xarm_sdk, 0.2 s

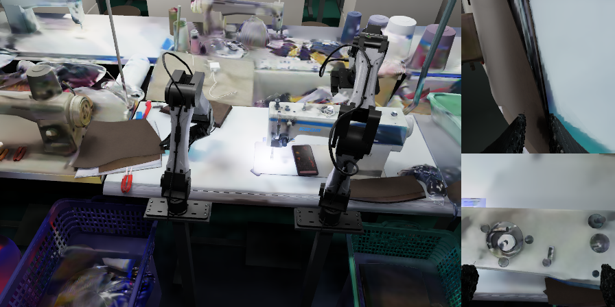R 272 -280 319, 47 2 -88, 3 -100 -1, 94. L 309 354 18, 0 87 -49, -5 -49 -87, 20. Camera -776 5 986, 74 6 -67, 9 -100 0
right.set_servo_cartesian([271.9, -280.5, 318.9, -179.4, -27.8, 1.2])
right.set_gripper_position(850)
left.set_servo_cartesian([308.8, 354.4, 18.3, -119.2, 2.8, -1.4])
left.set_gripper_position(184)

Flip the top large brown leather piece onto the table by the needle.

left.set_servo_cartesian([311.4, 355.1, 21.2, -120.9, 0.4, -1.4])
left.set_gripper_position(0)
